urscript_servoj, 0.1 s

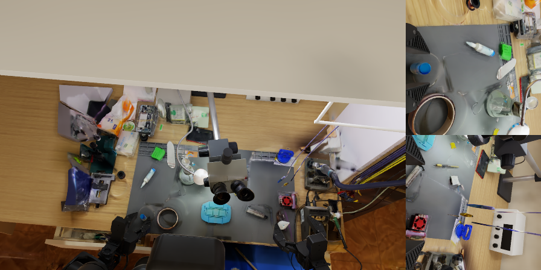R joints 67 -9 -47 -159 -33 34 28, 273 -333 186, 79 24 -56, 30 -96 1, 108. L joints 60 26 7 -151 22 39 6, 251 205 39, 67 -18 -72, -25 -97 1, 46. Camera 47 -31 1275, 43 2 -90, 9 -100 2
servoj([1.1752, -0.1574, -0.8246, -2.7761, -0.5809, 0.5961, 0.4850]) # right
rq_move(0) # right
servoj([1.0437, 0.4531, 0.1283, -2.6318, 0.3808, 0.6850, 0.1077]) # left
rq_move(147) # left

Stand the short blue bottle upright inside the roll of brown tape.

servoj([1.0182, 0.4555, 0.1099, -2.6151, 0.3761, 0.6999, 0.1167]) # left
rq_move(158) # left
